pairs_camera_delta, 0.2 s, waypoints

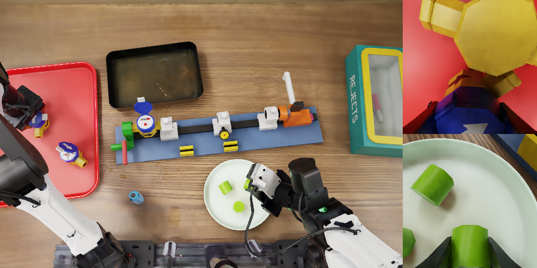R 132 137 883, -63 -9 77, 46 -84 28, 28. L -452 -43 909, -4 29 96, 54 -80 26, 46. Camera 906, 0 -31 -95

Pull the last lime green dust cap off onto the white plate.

R: position x=+0 y=-2 z=-1 rotation rx=-0.1 ry=+0.4 rz=+0.5 grip=-11 | L: position x=+6 y=+11 z=+5 rotation rx=-1.9 ry=+0.6 rz=+0.3 grip=-12
